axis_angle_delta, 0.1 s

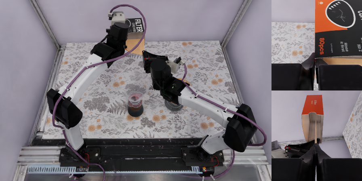R 376 -25 339, 99 8 -12, -12 1 -99, 0. L 471 111 331, 93 11 -35, 9 -99 -6, 2. Camera -181 9 953, 51 2 -86, 0 -100 -2

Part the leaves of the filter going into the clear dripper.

right position: -3.2 -1.5 -0.4; rotation: -0.30 0.42 0.86 3.6
left position: 0.2 0.4 0.1; rotation: 0.04 -0.40 0.92 1.1; gripper: 0.0
